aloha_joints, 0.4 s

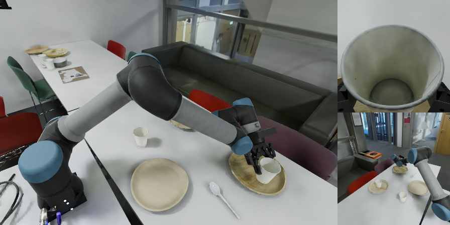R joints -207 -36 70 -137 -138 73, 698 -405 108, -20 -74 -65, -97 26 0, 64. Camera 87 -523 735, 49 63 -60, 80 -60 3
[-3.605, -0.622, 1.219, -2.395, -2.414, 1.269, 0.76]

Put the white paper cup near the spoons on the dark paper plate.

[-3.514, -0.489, 1.048, -2.251, -2.433, 1.405, 0.78]
